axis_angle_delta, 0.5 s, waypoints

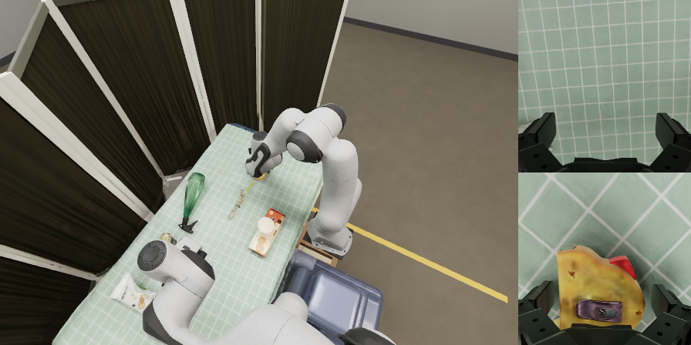R 433 -377 16, 0 0 -100, -71 -70 0, 85. L 331 252 293, -2 -2 -100, -100 -3 2, 85. Camera 66 245 1159, 28 -46 -84, -86 -51 0

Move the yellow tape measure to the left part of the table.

right position: 0.1 0.1 0.0; gripper: 4.5
